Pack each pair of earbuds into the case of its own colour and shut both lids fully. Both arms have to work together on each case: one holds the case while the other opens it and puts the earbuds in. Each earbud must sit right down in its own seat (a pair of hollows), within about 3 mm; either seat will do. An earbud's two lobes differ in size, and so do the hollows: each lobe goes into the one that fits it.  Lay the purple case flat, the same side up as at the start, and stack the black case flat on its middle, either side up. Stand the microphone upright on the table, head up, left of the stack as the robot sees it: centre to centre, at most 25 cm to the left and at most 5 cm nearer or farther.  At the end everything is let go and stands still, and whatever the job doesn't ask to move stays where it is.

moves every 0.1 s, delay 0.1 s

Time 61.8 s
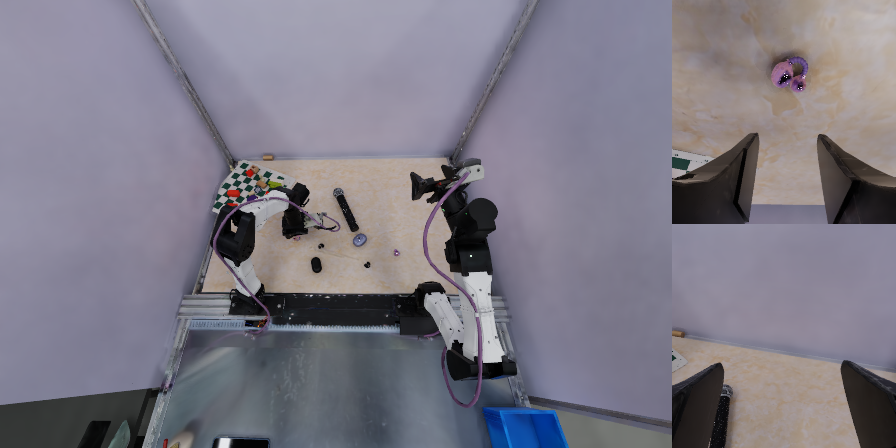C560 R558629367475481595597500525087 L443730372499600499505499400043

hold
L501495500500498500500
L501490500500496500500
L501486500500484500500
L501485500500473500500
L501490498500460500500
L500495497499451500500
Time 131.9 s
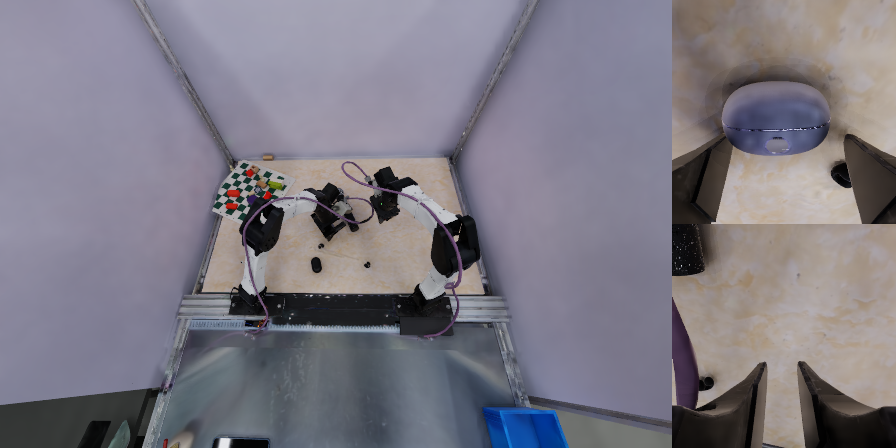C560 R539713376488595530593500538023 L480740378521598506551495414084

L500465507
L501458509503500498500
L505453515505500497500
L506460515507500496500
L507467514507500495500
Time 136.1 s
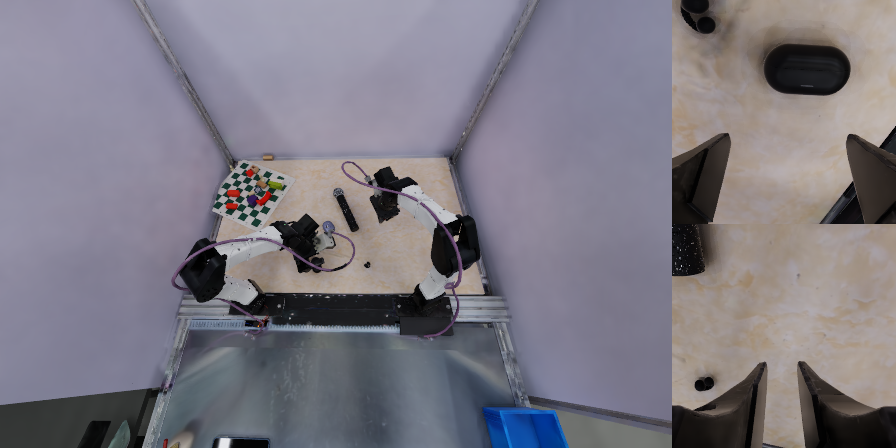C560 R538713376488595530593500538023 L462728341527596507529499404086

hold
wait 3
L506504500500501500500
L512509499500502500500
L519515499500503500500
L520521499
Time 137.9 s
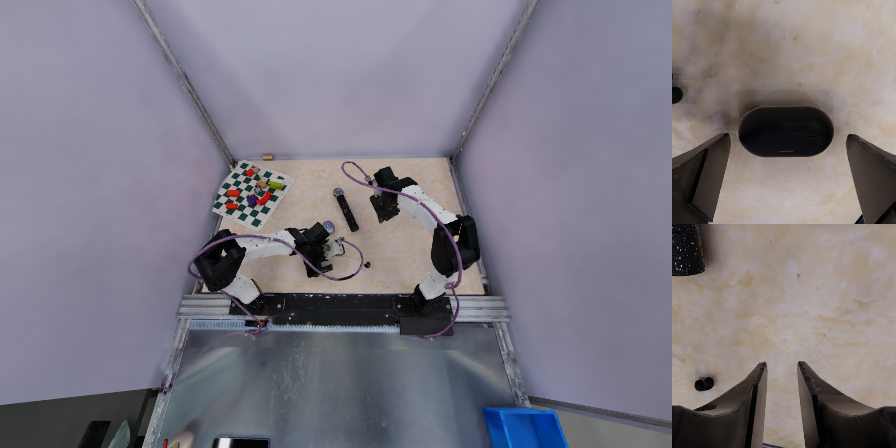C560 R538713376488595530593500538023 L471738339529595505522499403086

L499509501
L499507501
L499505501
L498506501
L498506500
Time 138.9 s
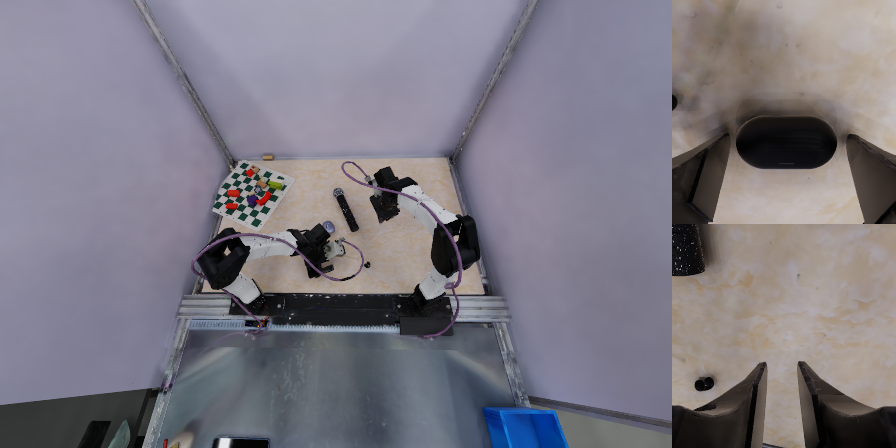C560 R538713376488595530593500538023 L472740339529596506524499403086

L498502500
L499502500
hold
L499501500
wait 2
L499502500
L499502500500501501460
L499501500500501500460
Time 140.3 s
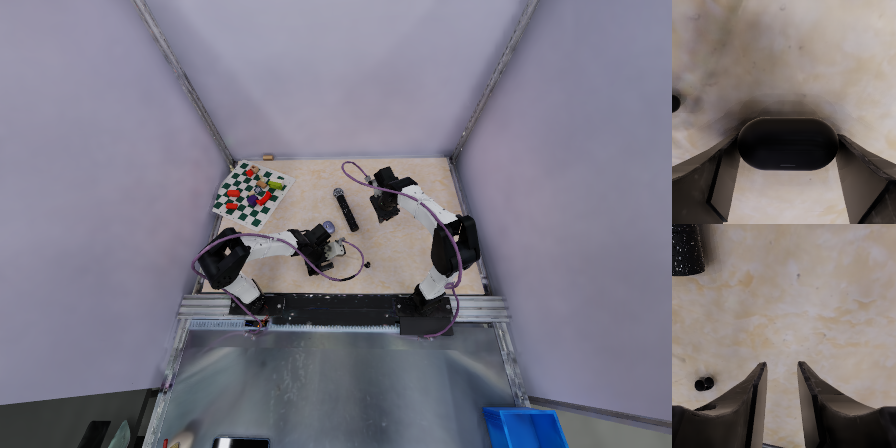C560 R538713376488595530593500538023 L472740339528596507524500403069

R487484498497502507524 L499481499
R472465494493505515518 L504458507497501493490
R459451489489507522500 L509434515496501486490
R450442482483508526500 L521410533499503471490
R446439475478508528500 L528398541501505461490
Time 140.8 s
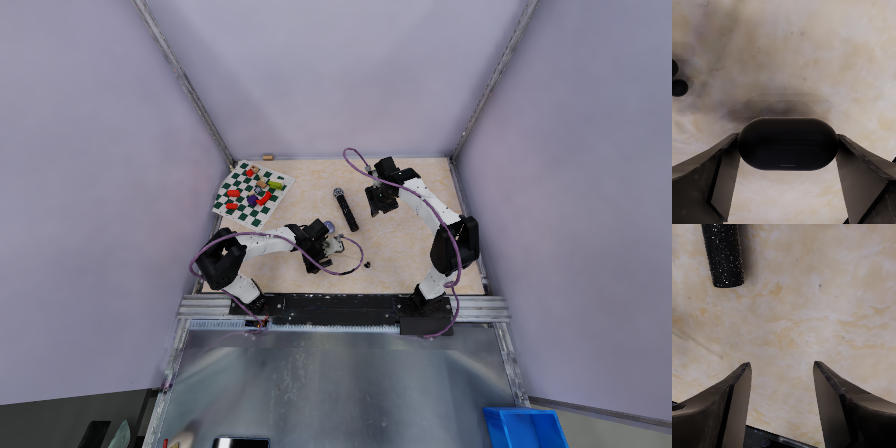C560 R531701379476592530593513533046 L471733342531595503526494404069

R443440470473507528500 L529398541503510456490
R442441466470507528500 L530400537505514455490
R445443465468506526500 L532401535509517455490
R448444465467505524500 L534397534514518455490
R454459468470503519500 L530410527515517461490
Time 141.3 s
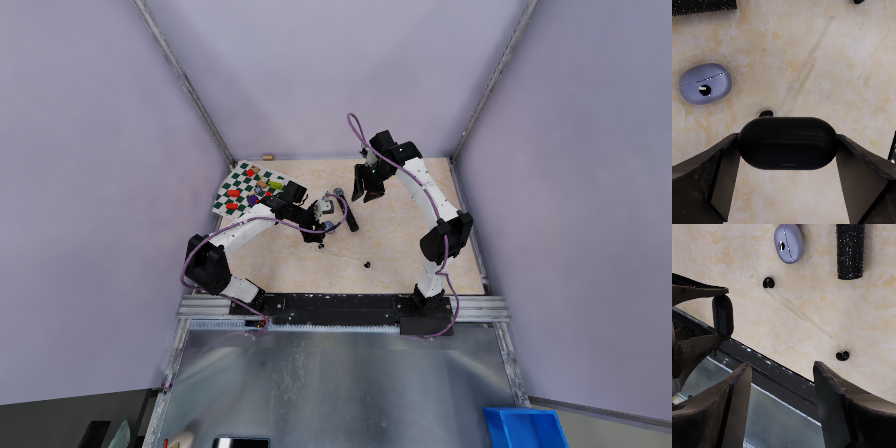C560 R511675377447583517585550518046 L480702360571570505519487403069

R460473470473502515500 L526424522515516468490
R467497473479501509500 L519446512512512478490
R470511479485500505500 L514460506510509485490
R476515486491500503500 L509469502508506490490
R479515492495499503500 L506473502508505492490
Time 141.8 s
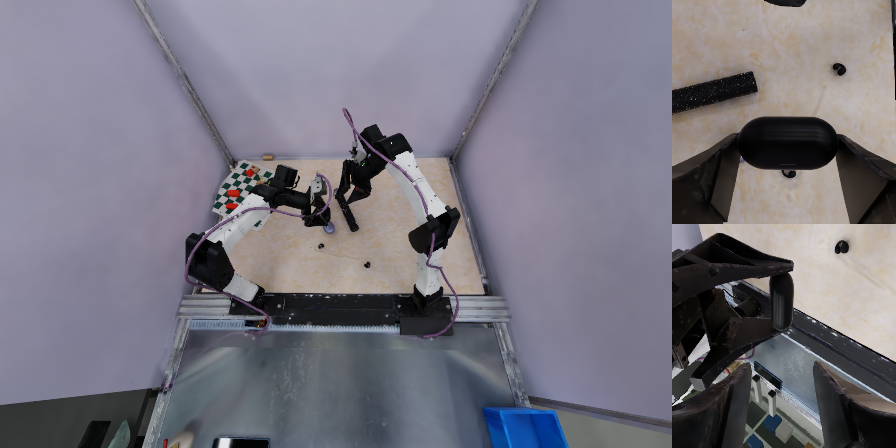C560 R498669371436577500577564501046 L486687367587549500506490401069

R486505496499500504500 L505474503508504493490
R491499497500499504500 L505475503508504493490
R494496496500499503500 L504477504507503494490
R495494494500498503500 L502484502505502496490
R496494493500498503500 L500490501503501498490
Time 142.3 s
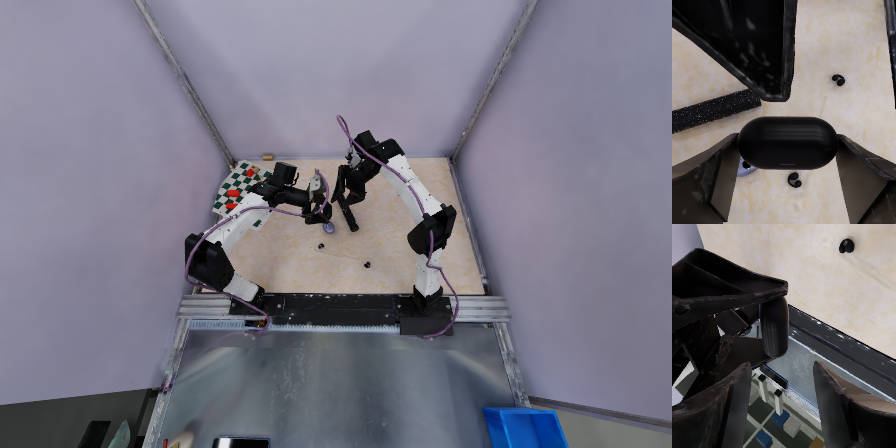C560 R495673371436577499577564498046 L488682368590544499502495400069

R496494494500498503500 L499496499
R496495494501498503500 L499498499
R498496495 L499498499
R499497496 L499498499
R501496497 L499499499
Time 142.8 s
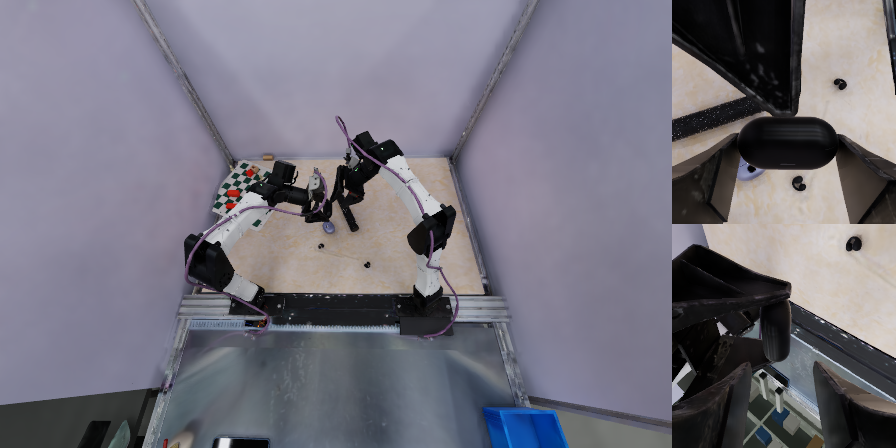C560 R493673370435576498576565499046 L488680368591542499501496400069

R501496498
R501498499
hold
R500502500 L499502500
R500503500
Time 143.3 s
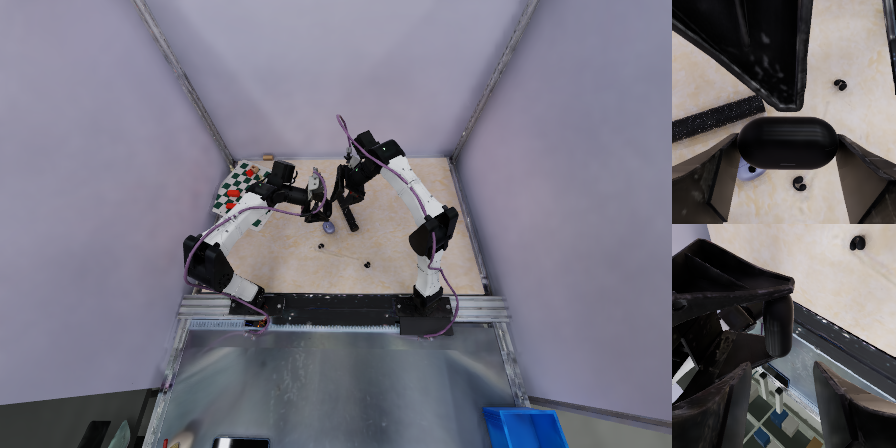C560 R493671369434575499575566500046 L488680368591542499501497400069

R500502500
R500502501
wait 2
R496504501
R491506500
R491506500
R491508501
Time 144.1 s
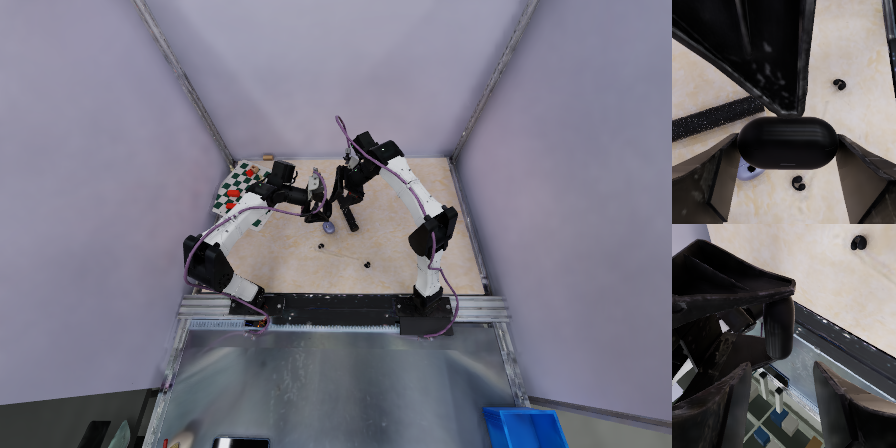C560 R492672368434575498575566501046 L488680367591542499501497400069

R493509503
R493511504
R492511504501501499500
R493510504
R494510505
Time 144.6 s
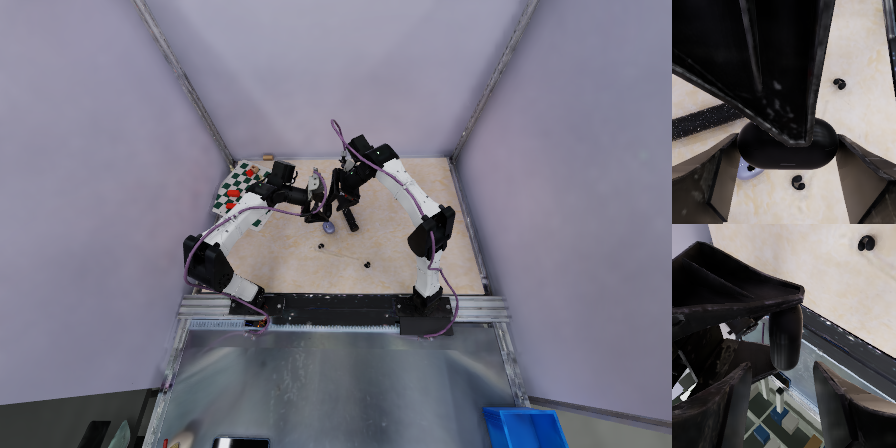C560 R489674368433574497574567501046 L488680368591542499501497400069

R495510505
R497508505
R498506505
R500505504
R500506504
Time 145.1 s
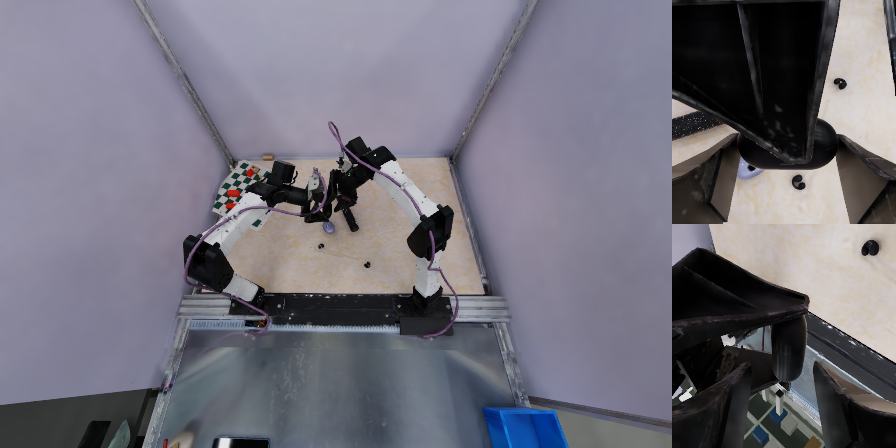C560 R487676368433574497574567502046 L487680368591543500501497400069

R501506504
R501505504
R501504503
R501503502
R500503502
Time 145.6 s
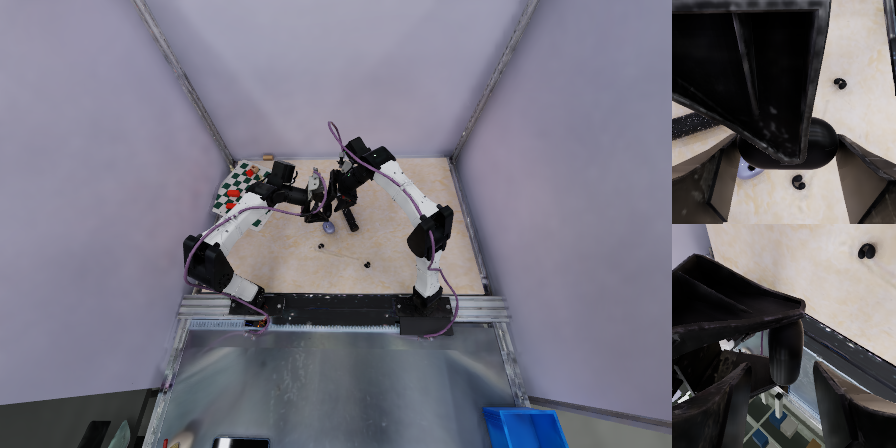C560 R487676369433575499575567501046 L487680368591543500501497400069

R500502501
hold
hold
hold
R500501500499500500472
R500501500499500500472
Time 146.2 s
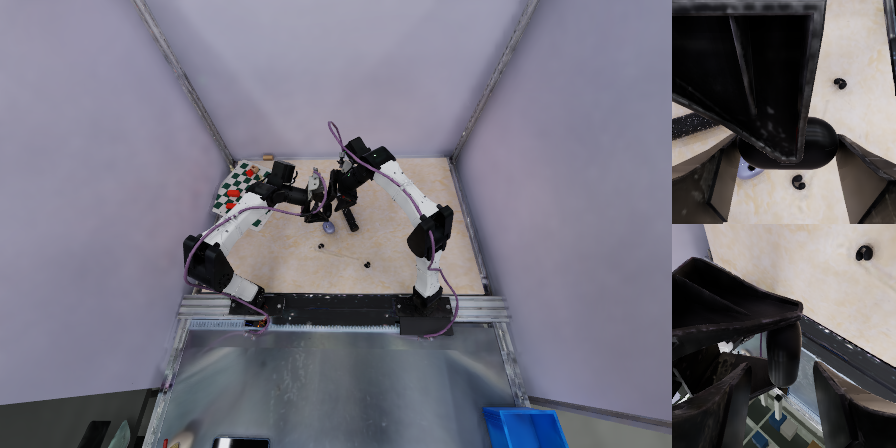C560 R488677369434575499575566501043 L487680368591543500501497400069

R500501500499500500479
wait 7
R500500500499499505500 L500500500500500497490
R500500500499499510500 L500500500500500495490
R500499499499499515500 L500499500500500491490
R502494498501499519500 L503494500502500487490
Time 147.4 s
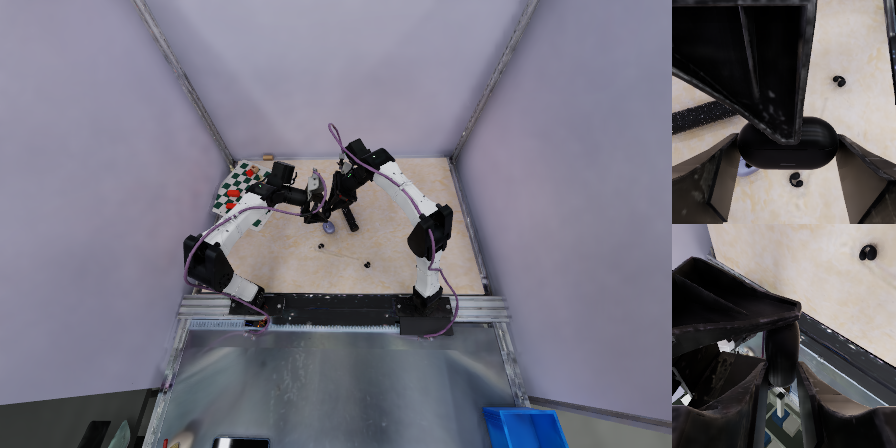C560 R487679369431573496573569500021 L487682367590543500502494400069

R504486499503500522500 L504486502505501483490
R504481500504500525500 L503481502507501481490
R503480501504500527500 L503480503507501480490
R502482501504500528500 L502481503507501480490
R502483501504500529500 L502482503506501480490
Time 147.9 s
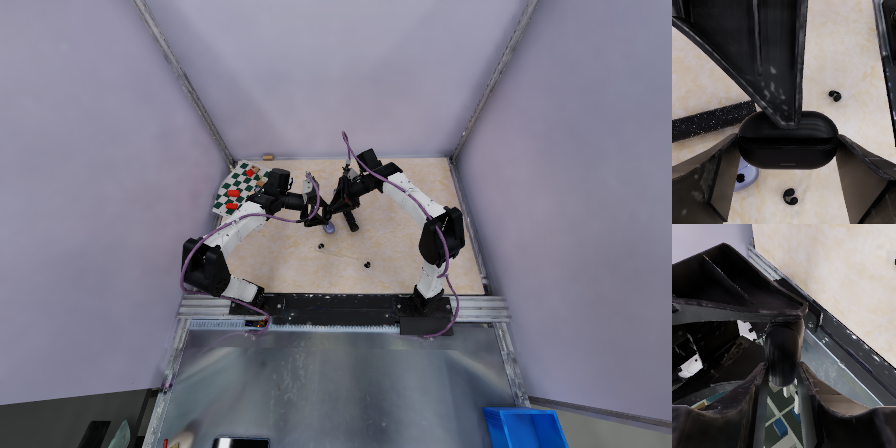C560 R488681368416553495554584497021 L487684367595531500503491400069

R502482501504500529500 L502481503507501480490
R501480501505500530500 L501479504508501480490
R501478502506500530500 L501476502509502480490
R501477503506500530500 L501475501509502480490
R501477503507500529500 L501475501510502481490
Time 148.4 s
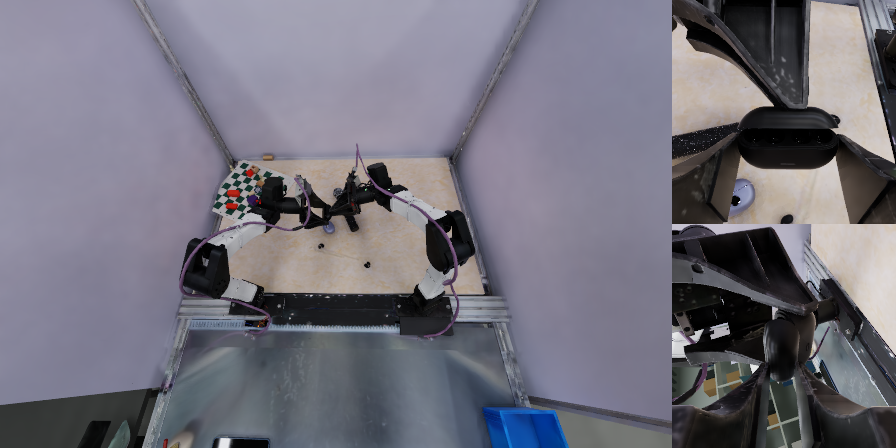C560 R489681368403524496525597493019 L486685367599513503504489401069

R502479504506501527500 L501477501510502482490
R501483504506501526500 L501481501508501483490
R501487504504501524500 L500485500507500485490
R502488503504502522500 L500486499506500486490
R502487501504503517500 L501485497507500489490
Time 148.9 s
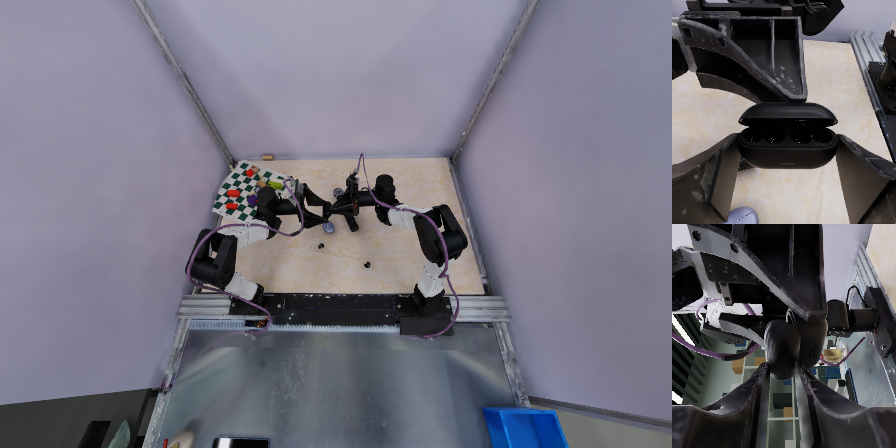C560 R489679369400497495497600495019 L486682369600496502501491400069

R502486500504503512500 L502484496507500492490
R502488501503504507500 L501486496506499494490
R501492503501504504500 L501490497504499496490
R500496504500505503500 L501495498502499497490
R500498505499505502500 L501498499
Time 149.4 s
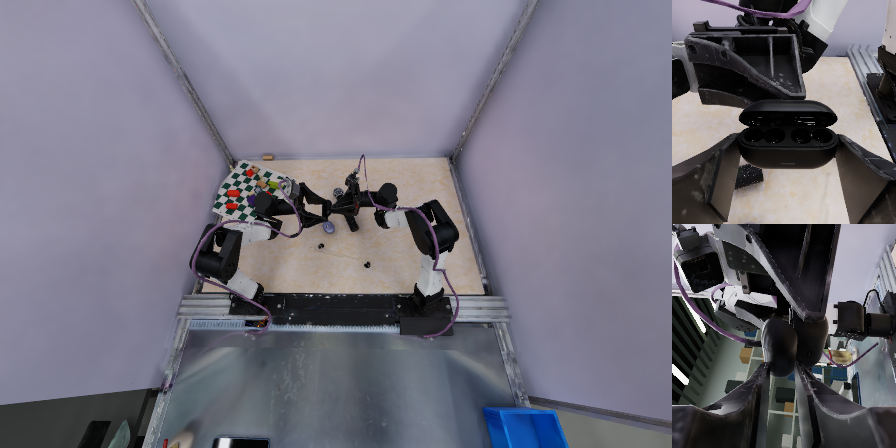C560 R489676368401486493486599499019 L486679368599489500499496400069

R500499505499505502500
R499499506499504501500 L501501502
R499498505 L501502502
R499498503 L501504502
R500498501 L501505501497499501490
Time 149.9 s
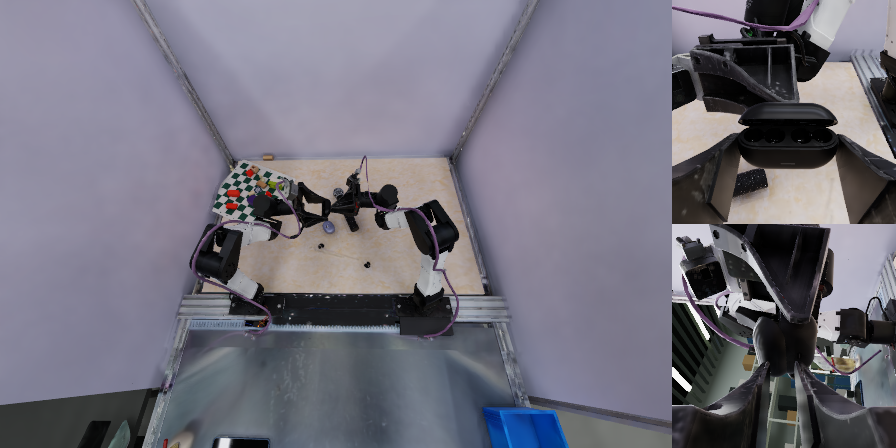C560 R489676369401485497485599498019 L486677368599486501501499400069

L501505501
L500505501
L500504501
L500503500
hold
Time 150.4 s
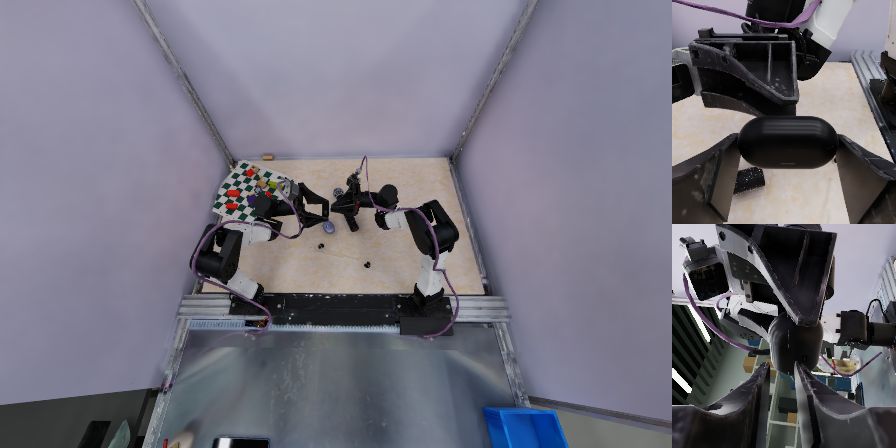C560 R489676369401485498485599498019 L486678368599487502501496400069

hold
hold
hold
hold
hold
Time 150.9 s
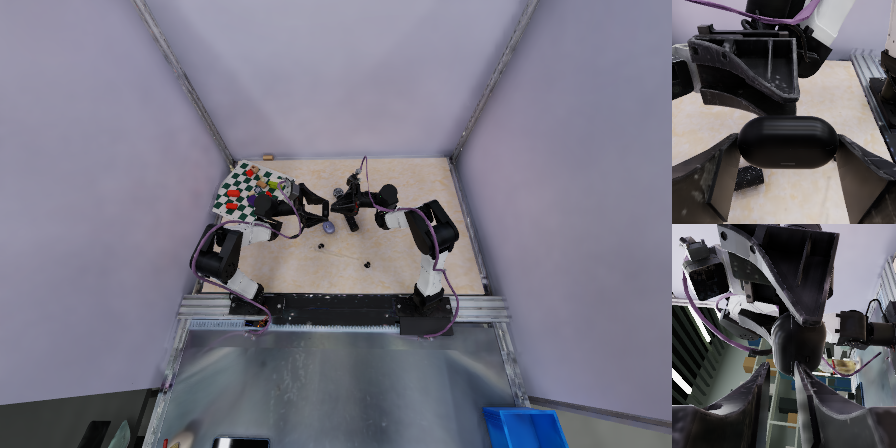C560 R489677369401485498485599497019 L486679368599487502502495400069

hold
hold
hold
R500498499501499500528
R500498500501499500528
R500498500501500500521
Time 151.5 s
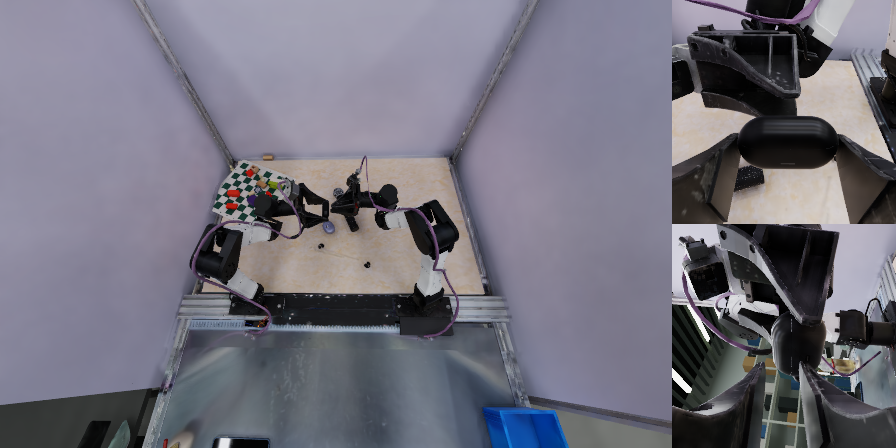C560 R489677369401485498485599498035 L486679368599487502502496400069

hold
hold
hold
hold
R507499500
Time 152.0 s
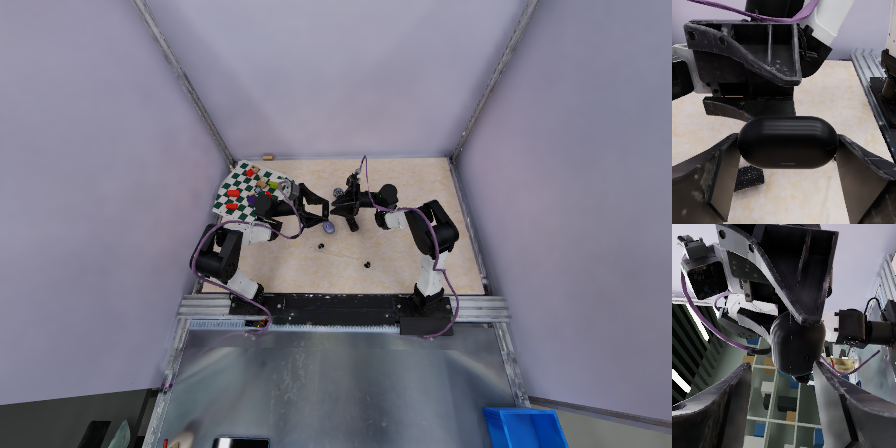C560 R489677369401486497486599498046 L486679368599487502502496400069

R513500501
R524501501500501500500
R534501501499503499500
R532500499498506497500
R524497496497508495500
R513495495496508493500
